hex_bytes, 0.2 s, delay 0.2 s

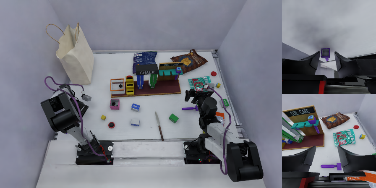R 317 819 482, -4 16 99, 99 12 2, 80. L -413 933 353, 0 100 -5, 90 -2 -44, 53. Camera 954, 0 87 49, 100 0 0

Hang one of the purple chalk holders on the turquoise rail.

800800800800800800000800800800800800800567
